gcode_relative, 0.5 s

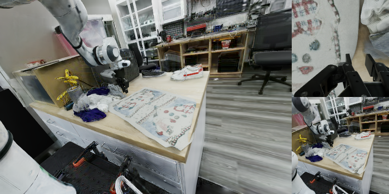R 615 201 54, -2 -1 -100, 31 95 -1, 30. Camera 55 -361 381, 72 51 -47, 47 -86 -21

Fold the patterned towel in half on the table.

G91 G1 X0.2 Y-1.1 Z-20.9 A0.0 B0.0 C-0.2 S0.2
